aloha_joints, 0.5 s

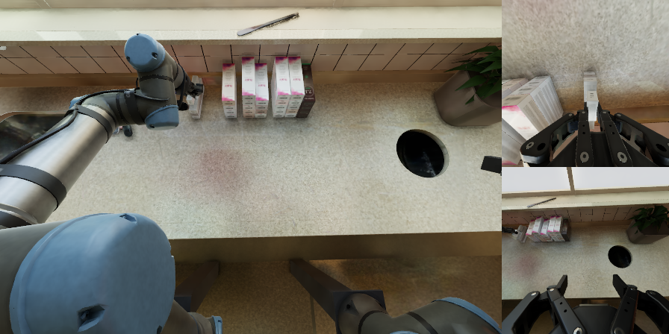R joints -74 -53 -110 -77 83 15, 374 -370 439, 52 1 -86, -1 -100 -2, 88. L joints -83 -122 -91 -36 85 -169, 756 243 102, 34 -3 -94, 9 100 0, 19. Camera 289 40 728, 28 -2 -96, -2 -100 1
[-1.444, -2.136, -1.583, -0.636, 1.481, -2.944, 0.21, -1.285, -0.933, -1.926, -1.345, 1.454, 0.264, 1.00]

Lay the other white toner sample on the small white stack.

[-1.445, -2.152, -1.594, -0.608, 1.482, -2.945, 0.20, -1.285, -0.933, -1.926, -1.345, 1.454, 0.264, 1.00]
